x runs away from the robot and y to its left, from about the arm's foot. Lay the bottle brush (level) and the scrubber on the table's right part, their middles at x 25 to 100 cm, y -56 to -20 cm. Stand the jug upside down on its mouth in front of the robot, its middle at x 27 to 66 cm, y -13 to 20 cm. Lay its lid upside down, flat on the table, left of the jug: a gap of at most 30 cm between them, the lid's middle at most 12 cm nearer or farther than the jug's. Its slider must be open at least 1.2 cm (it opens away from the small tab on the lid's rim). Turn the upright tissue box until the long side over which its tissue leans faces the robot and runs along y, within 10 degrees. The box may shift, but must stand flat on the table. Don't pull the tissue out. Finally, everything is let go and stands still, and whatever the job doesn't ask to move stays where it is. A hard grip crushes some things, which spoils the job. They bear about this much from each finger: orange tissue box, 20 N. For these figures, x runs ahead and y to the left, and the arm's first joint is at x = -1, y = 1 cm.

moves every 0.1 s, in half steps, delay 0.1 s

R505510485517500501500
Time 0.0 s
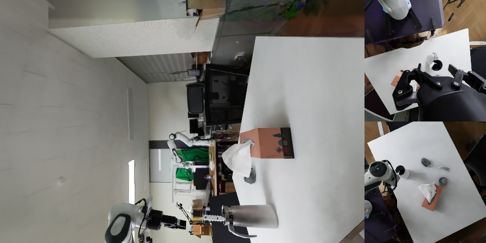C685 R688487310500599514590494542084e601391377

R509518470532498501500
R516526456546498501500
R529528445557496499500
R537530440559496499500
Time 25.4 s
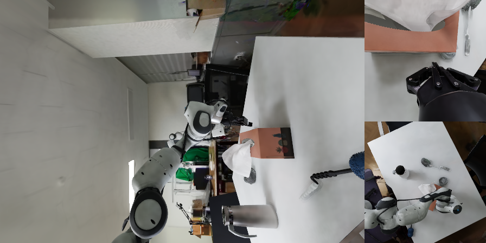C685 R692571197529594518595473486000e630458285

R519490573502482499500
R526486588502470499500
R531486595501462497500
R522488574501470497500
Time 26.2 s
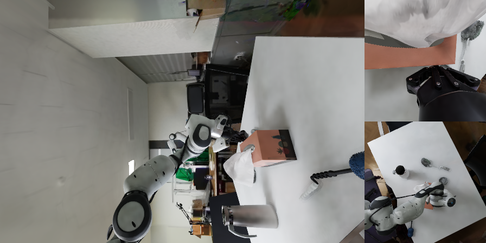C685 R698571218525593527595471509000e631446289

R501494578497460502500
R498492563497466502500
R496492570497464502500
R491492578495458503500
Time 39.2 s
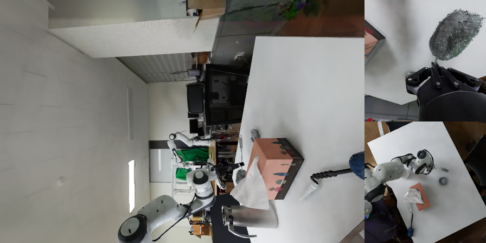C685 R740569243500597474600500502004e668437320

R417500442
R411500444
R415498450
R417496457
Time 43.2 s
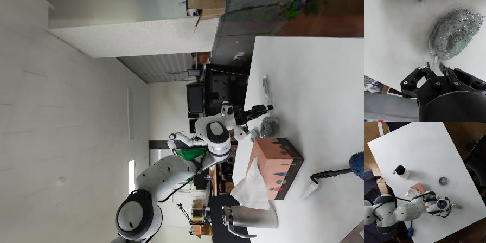C685 R665584185498597475600503503035e634452288

R506504501498500494500
R504502499
hold
R502500503
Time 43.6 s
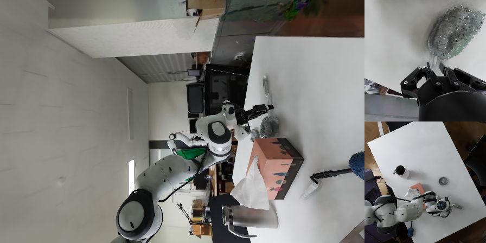C685 R665584184500597474600500503035e633453287

R502498503
R499498503
hold
R498498504
R498498504
R498498504
R498498504
R498498504
R498498504
R498498504
R498498504
R498498504
R499498503
R498496501
R498496501
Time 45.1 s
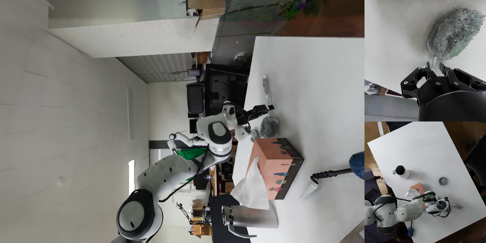C685 R666585185501597474600500503035e633453287

R498496501
hold
hold
hold
hold
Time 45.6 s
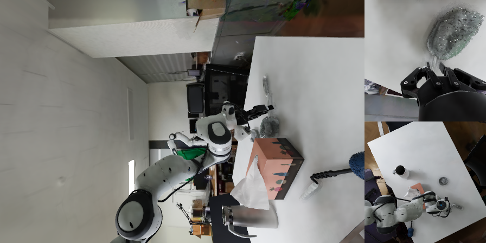C685 R666584185501597474600500503035e633452287

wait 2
R504454502
R506408506498502501500
R515366512492506505500
R521344522489512509500
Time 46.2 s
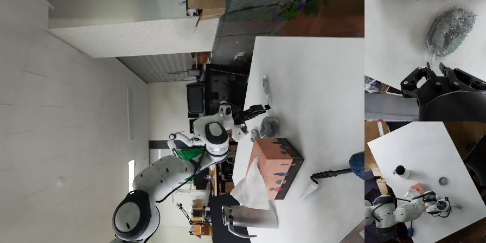C685 R666578184501596473600500503035e634448289

R532338534483520514500
R541344540479524516500
R543352544477526520500
R542360539475526521500
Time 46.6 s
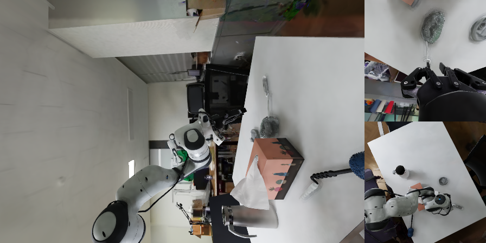C685 R672554185494593463600505496035e641432300

R539364534473526520500
R536364529473526520500
R535372532470526520500
R536378536470524520500
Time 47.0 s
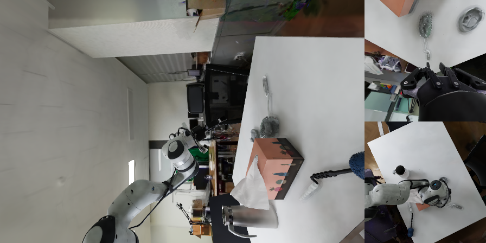C685 R680532191481586453598512482035e651421315

R539392549468524521500
R541404559468524521500
R541422566468522521500
R540436569467520519500
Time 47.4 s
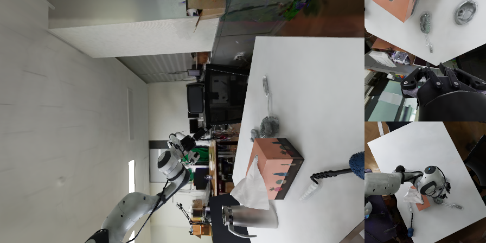C685 R686517199468578446594517469035e656416328

R533450557472516516500
R528458558472514516495
R528462561472514516495
R529462562471514514500
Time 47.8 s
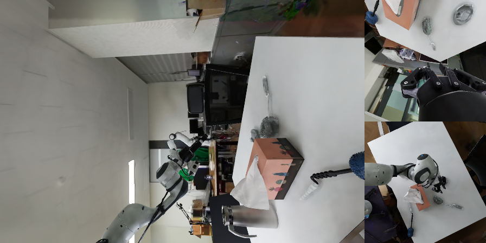C685 R692511211457569442589521459032e661414338

R533466569471512514500
R537468571470512513500
R537470574468512514500
R530470550472508511500
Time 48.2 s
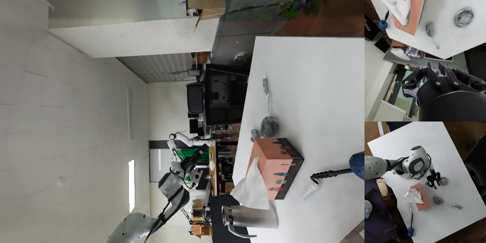C685 R696510224448562441584522450030e663414346

R531470547472506511500
R533470547470508513500
R536472555468510514500e535528549
R537474538469506511500
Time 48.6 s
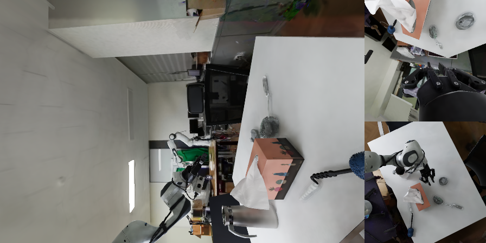C685 R698510236442555440580523444030e665414352

R543476544467506512500
R543478548467508512500
R548478559466510513500
R549478542471508510500
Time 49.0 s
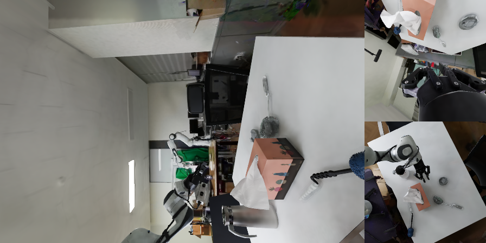C685 R701509246436547439576523439030e668416358

R557480547469508508500
R560482552469510508500
R562482562468512509500
R558484548471508507500
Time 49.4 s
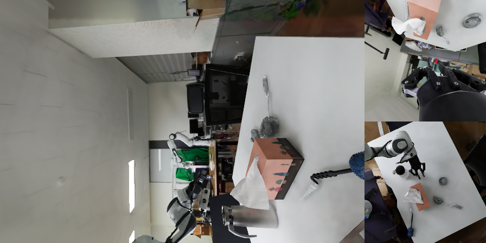C685 R704508257431538439571523434030e671420364

R560488552468508506500
R559488557468510506500
R561488568467512507500
R560488552470508505500
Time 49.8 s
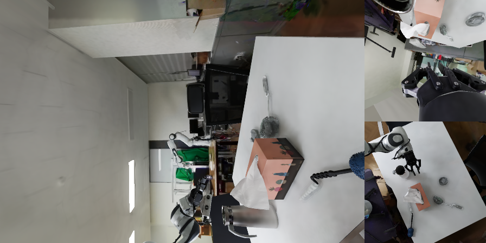C685 R707507267426530440566521428030e675425369

R562490555468508506500
R562492562468510506500
R564494573467510507500
R559496554470506505500
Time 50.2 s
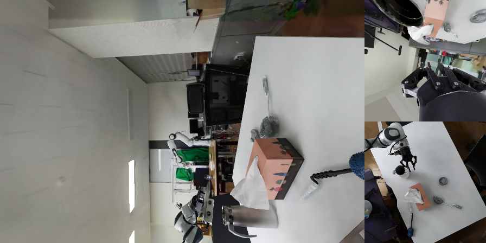C685 R711506278421522443561518423030e678431373

R560498559470506505500
R557500565468508506500
R560500578467510507500
R556502559472506504500
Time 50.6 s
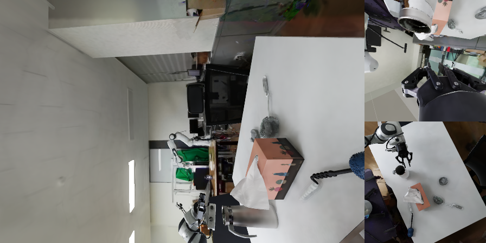C685 R716505289417513446556515419030e682439376

R555512562472506504500
R549520568472506504500
R546524570470506505500
R542538575472504504500
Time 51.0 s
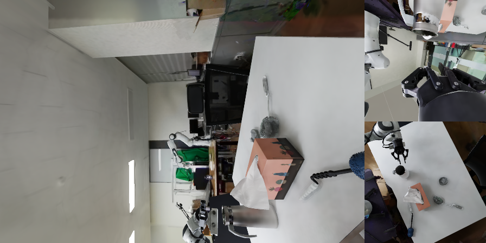C685 R719506299414505449551512415030e685449378

R539550577472504504500
R532552570473502503500
R526562565477500501500
R516572561478500500500
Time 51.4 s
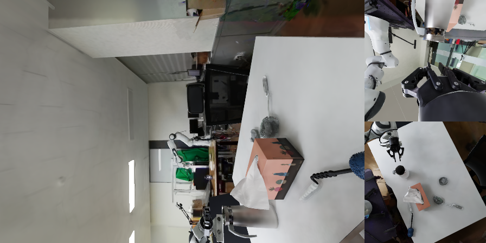C685 R722511311412499453547509412030e687459379

R511572557479500497500
R503578553481498496500
R498584549483496497500
R493588548485496495500
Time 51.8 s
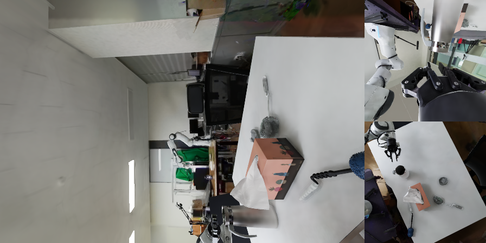C685 R721521319411496454545507411030e687468380

R497566535485496495500
R496568534485496495500
R494574535485496495500
R492582536485496495500
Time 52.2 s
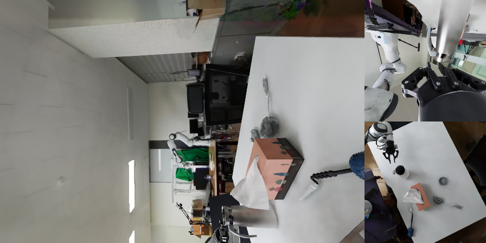C685 R718531325411496454545507411030e687473382

R495570529486496497500e500554486
R494566516486494497500e501552483
R494560506488496496500
R498552494487496494500
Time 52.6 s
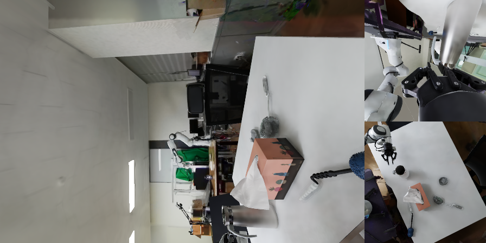C685 R715540330411495454546506411030e687477383

R501548487487496494500
R503546486488496493500
R504546488488496493500
R506544491490496492500
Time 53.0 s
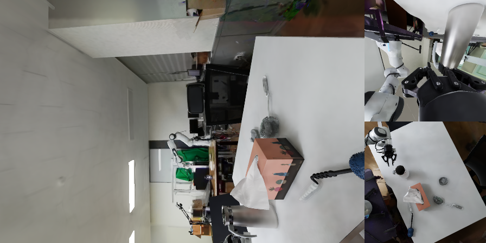C685 R713544330411494454545506411030e687479382

R507544493490496492500
R506544494490496492500
R506544494490496492500
R507538493490496492500e503528472
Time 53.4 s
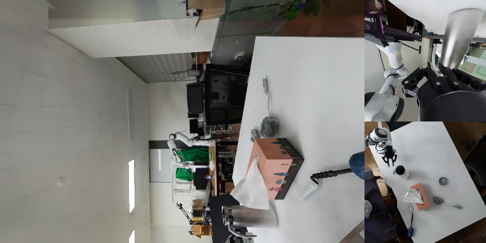C685 R712547330411493454546506411030e687481382

R507532493490496492500e503526472
R511526491489496490500
R513514484488496493500
R516510485488494493500
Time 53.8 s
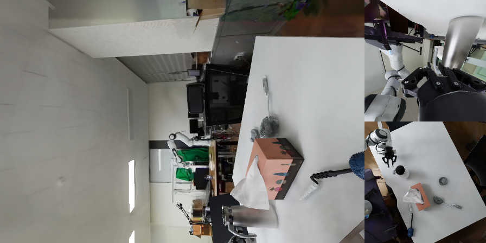C685 R711550331411495455545506411030e687482380

R516508485487494494500
R514508488490494495500
R509506492492496498500
R504504495496496501500
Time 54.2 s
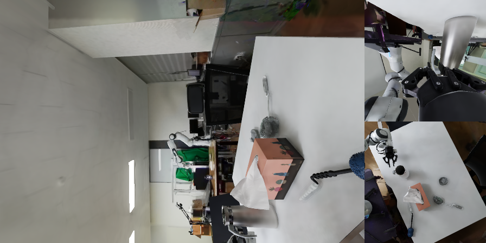C685 R713551330411496454546502411030e687482379

hold
hold
R499496503
R499496503
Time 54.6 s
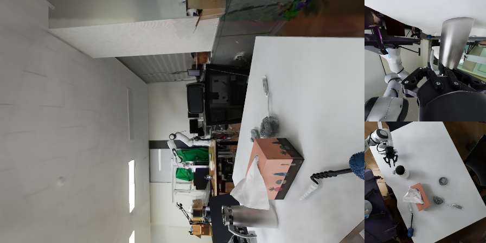C685 R713552329412495453547500412030e687484378

R501496502
R501496502
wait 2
R478498488
R457500478
R439500468
R427496464
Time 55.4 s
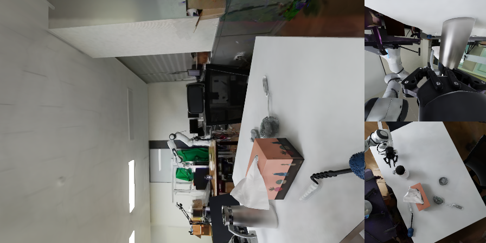C685 R712553328412494453547501412030e687483378

R425488466
R428482471
R434480476
R438482478
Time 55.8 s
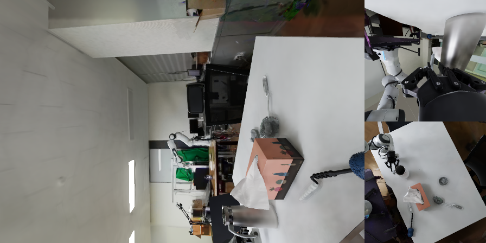C685 R704553323412493453547501412030e687476380

R447484482e493442529
R454486485e491452530
R465488490
R472494497
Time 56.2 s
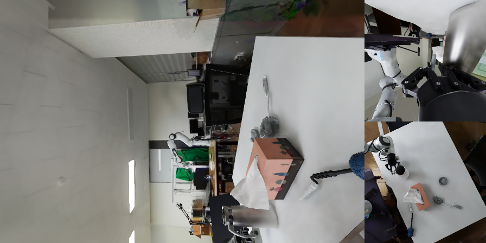C685 R699552320412493452548500412030e687470382

R477496501502502496470
R482498502504504495470
R482498502504504495472
R483498499504504495487
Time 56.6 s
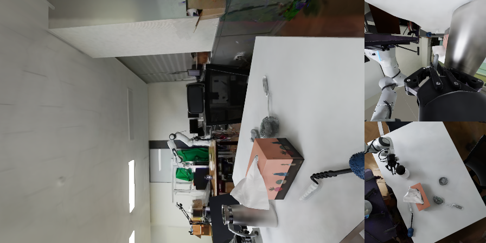C685 R698551320413492451549500413013e687469384

R482498502504504495488
R483498504505504497488
R486500504503504498488
R489500505
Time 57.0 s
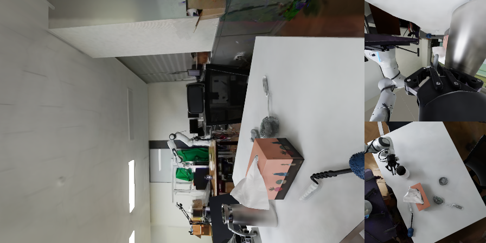C685 R697551319413495452548500412012e686467384

R493500504
hold
hold
R502464499
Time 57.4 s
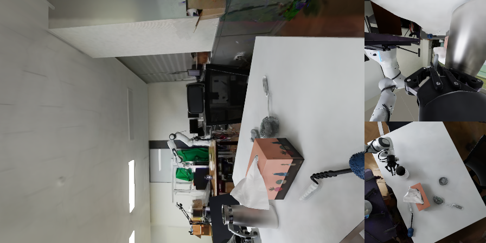C685 R695551320412495453547500412012e686465385

R502426499
R503390501
R504362499
R504384499
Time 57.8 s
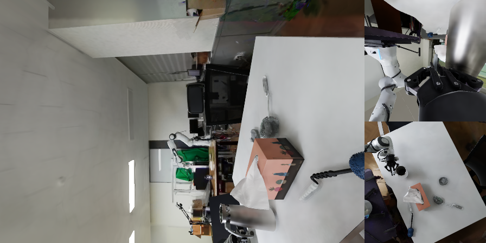C685 R695545320411496454546500411012e685461386

R502416496
R503448491497494507490
R503466483495494510490
R507476481493492512490
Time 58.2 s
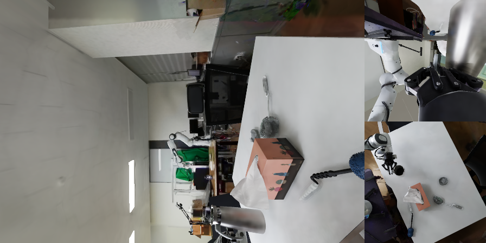C685 R694535322410500456544501410012e683451387

R511476481492492510490
R513480484494492509490
R512486492496496505490
R511492498
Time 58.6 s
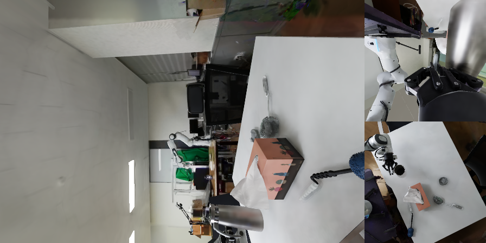C685 R694533320412496454546500411012e683451387

R507496500
R508498502
R507500500
R507502500
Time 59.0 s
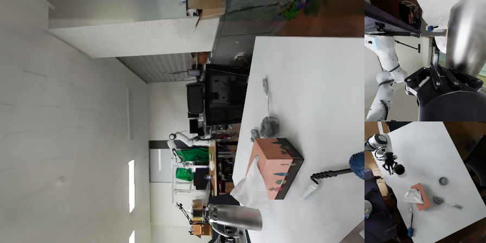C685 R695532320412494453547500412012e683451387

R504504499
hold
hold
hold
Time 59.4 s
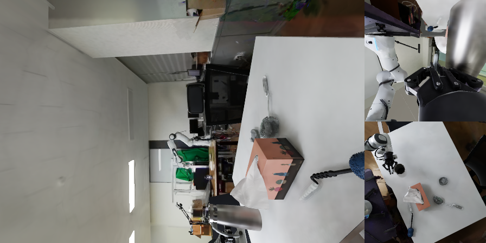C685 R696532320412494453547500412012e683452387

hold
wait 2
R499498496516502506490
R499498491530502514490
R500496488542502520490
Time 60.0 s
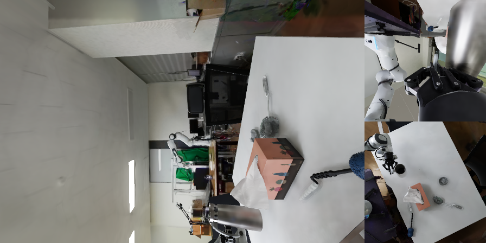C685 R696533319412494453547504412012e683452387

R500496488548502521490
R499496491550502522490
R497494492552502521490
R498492494552502521490
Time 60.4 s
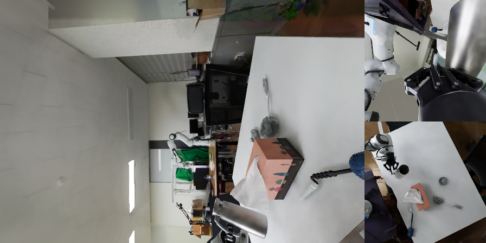C685 R696533317412494453543530415012e684452384

R497490495554502520490
R497490495554502520490
R496490493554502520490
R494492494552502521490
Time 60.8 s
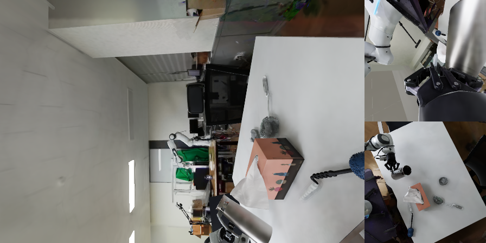C685 R696533315412495453537556426012e685450380

R492494495552502521490
R492496495553500523490
R492496495553500523490
R492496495553500523490
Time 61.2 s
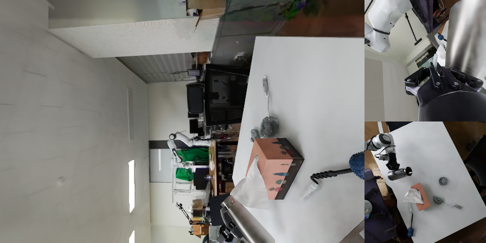C685 R696533313412497453527577443012e685448375

R492498495555500522490
R492498495555500522490
R494500494555500522490
R494502494555500522490
